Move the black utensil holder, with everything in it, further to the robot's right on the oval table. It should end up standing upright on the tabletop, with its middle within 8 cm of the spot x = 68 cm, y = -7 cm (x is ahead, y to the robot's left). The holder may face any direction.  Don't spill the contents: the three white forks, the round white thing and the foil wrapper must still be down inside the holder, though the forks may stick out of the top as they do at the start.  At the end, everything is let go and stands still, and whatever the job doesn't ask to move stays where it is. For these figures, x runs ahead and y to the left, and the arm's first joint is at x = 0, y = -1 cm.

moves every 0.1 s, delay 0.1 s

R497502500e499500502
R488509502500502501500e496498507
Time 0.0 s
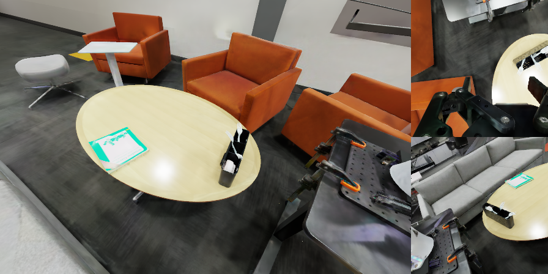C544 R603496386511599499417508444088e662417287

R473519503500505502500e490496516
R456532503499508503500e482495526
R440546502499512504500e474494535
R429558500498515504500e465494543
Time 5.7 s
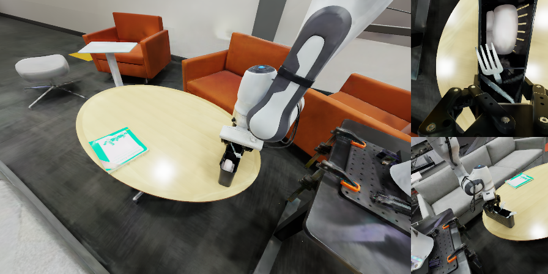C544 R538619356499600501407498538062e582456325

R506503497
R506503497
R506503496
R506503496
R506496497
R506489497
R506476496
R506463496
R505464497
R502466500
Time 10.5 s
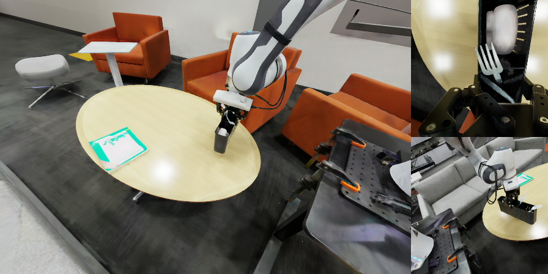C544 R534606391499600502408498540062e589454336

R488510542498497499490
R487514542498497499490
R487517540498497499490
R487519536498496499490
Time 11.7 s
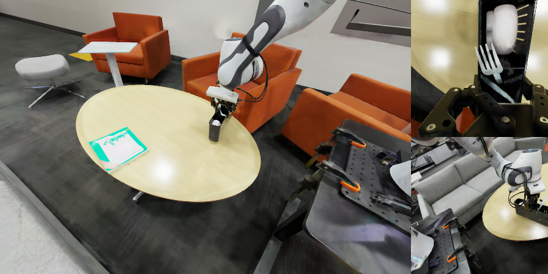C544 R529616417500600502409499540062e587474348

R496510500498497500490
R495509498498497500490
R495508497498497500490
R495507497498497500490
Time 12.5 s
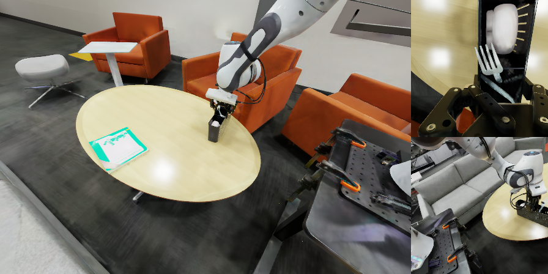C544 R529619419500600502408499540062e587477349

R497503495498497500490
R498503495497497500490
R498503495
R498503495
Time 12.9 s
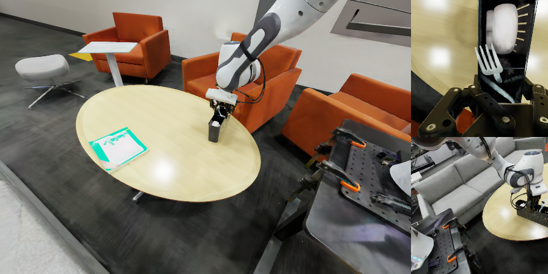C544 R528619419500600502407500538062e587478349

R498504495
R499504496
R499504496
R499504496499501500525
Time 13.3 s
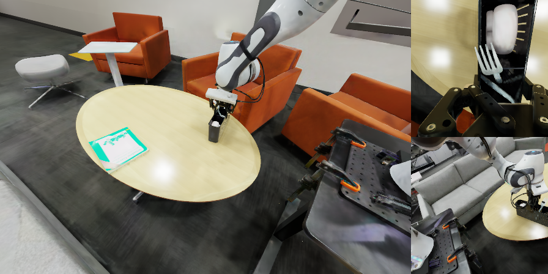C544 R528619418500600500407500537062e587478349

R500504497500501500525
R500504497500501500525
R499502499500501500520
R499499501501501500511
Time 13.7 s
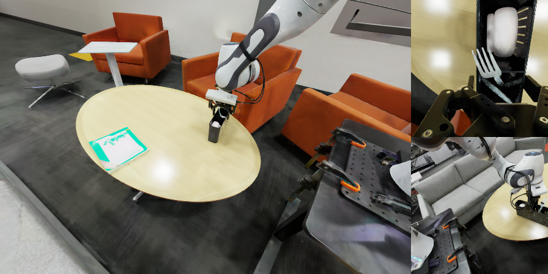C544 R528620417500600499407501537081e587478350

R499496504
R499494505
R500494504
R501496503
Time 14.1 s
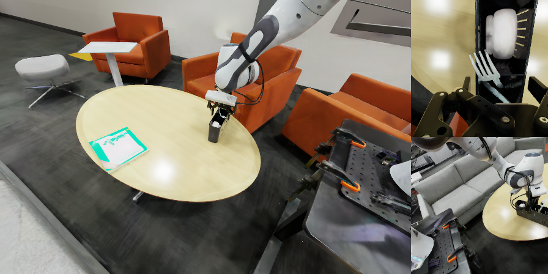C544 R528621417500600499407500537088e587479350

R502496502
R503497502
R502497501
R501497500
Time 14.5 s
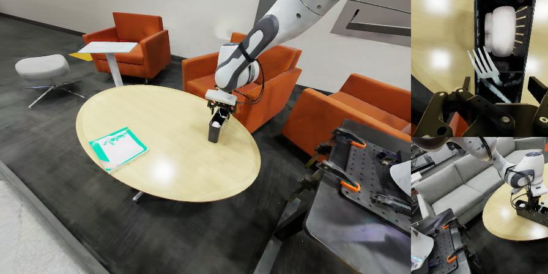C544 R528620418500600499407500538088e587479350

R501485499
R501473498
R502452497
R504435495
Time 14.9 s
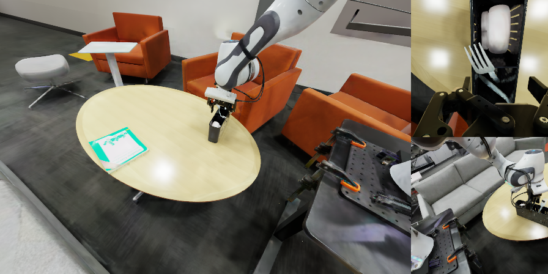C544 R527617419499600501408499538088e587476349

R507423493
R510417490498499498500
R512440489497499498500
R513465488497499497500
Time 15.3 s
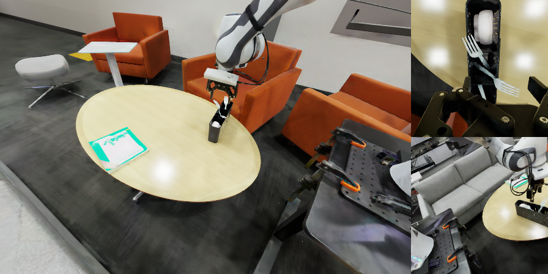C544 R525595420497600502408497538088e589464345

R514489489498499497500
R513502492499498496500
R510506494499498497500
R507504496500498497500
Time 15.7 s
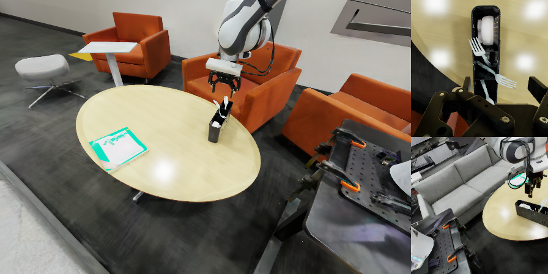C544 R526589418498600500408498539088e592457343

R505501498
R502499499
hold
hold
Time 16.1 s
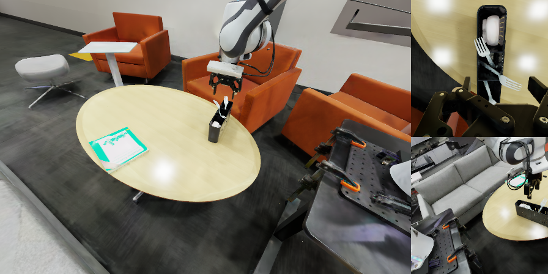C544 R528590417500600501407500537088e592457343

hold
hold
hold
hold
hold
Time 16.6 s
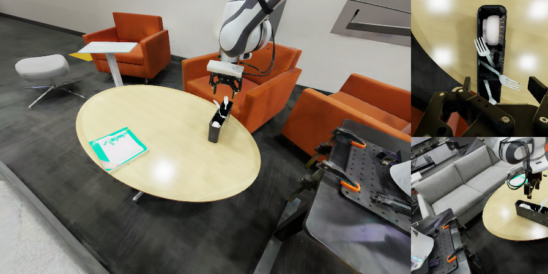C544 R528590417500600501407500537088e592457343

hold
hold
hold
hold
